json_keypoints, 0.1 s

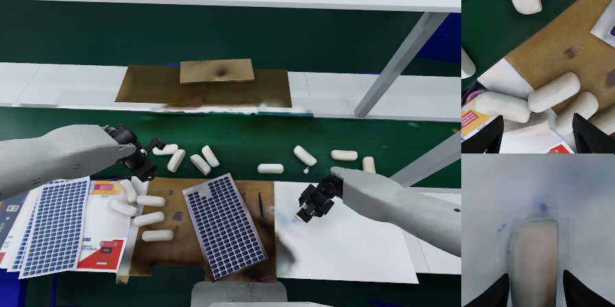R 413 -240 27, -14 14 -98, 71 71 0, 48. L 505 349 149, 1 0 -100, -64 -76 -1, 60. Base. Head 0 60. Camera 163 60 874, 50 -1 -86, 0 -100 1
{"right": {"points": [429.4, -257.1, 144.3, 389.2, -263.9, 26.4, 437.1, -216.3, 26.7]}, "left": {"points": [503.4, 349.2, 268.7, 479.1, 318.1, 148.4, 531.0, 379.6, 149.0]}, "base": [0.0, 0.0, 0.000], "head": [0.000, 1.055]}

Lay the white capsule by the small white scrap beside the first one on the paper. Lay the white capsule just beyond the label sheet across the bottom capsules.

{"right": {"points": [422.8, -254.6, 152.6, 380.6, -262.2, 35.4, 428.8, -213.3, 35.0]}, "left": {"points": [517.7, 329.6, 263.8, 489.7, 299.6, 143.9, 547.4, 357.4, 143.8]}, "base": [0.0, 0.0, 0.002]}
